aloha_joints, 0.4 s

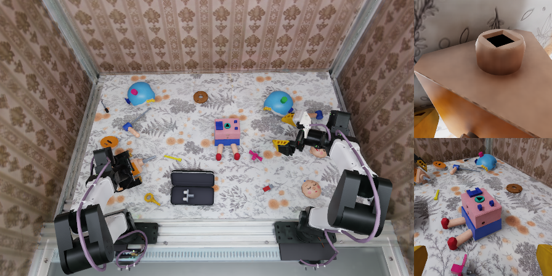R joints -17 78 43 -21 -71 -55, 307 -228 185, 43 86 -28, 89 -45 1, 92. L joints 15 62 18 -13 18 -98, 243 316 32, 56 -17 -81, 80 37 48, 79. Camera -154 6 958, 49 2 -87, 0 -100 -3
[0.259, 1.088, 0.307, -0.221, 0.320, -1.716, 0.85, -0.289, 1.369, 0.757, -0.365, -1.247, -0.960, 0.99]

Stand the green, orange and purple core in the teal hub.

[0.250, 1.093, 0.298, -0.188, 0.311, -1.721, 0.85, -0.289, 1.369, 0.757, -0.365, -1.247, -0.960, 0.98]
